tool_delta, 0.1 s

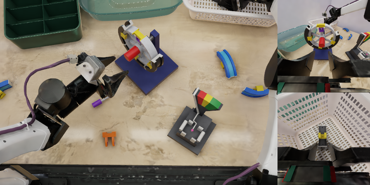R 286 815 632, -69 48 54, 61 0 79, 48. L -62 691 319, 73 1 68, 68 0 -73, 49. Camera 848, -1 94 33, 100 1 0

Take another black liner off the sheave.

R499498499501499501501 L500500500500500500501
